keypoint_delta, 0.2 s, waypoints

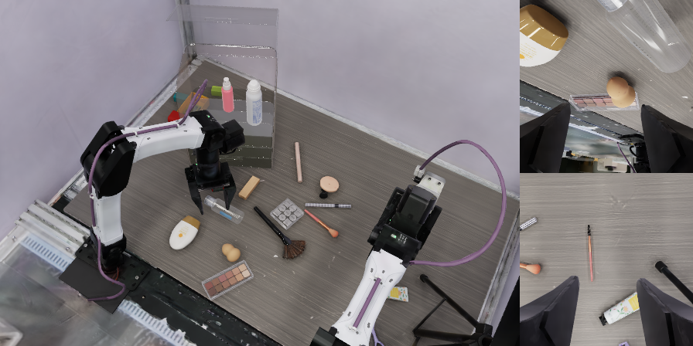R 328 989 506, 40 64 65, 85 -1 -52, 51. L -120 1122 626, -1 98 -21, 96 7 27, 62. Camera 1215, 0 84 54, 100 0 0

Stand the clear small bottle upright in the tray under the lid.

R500500500496500503504500498 L490489503515495521540505485
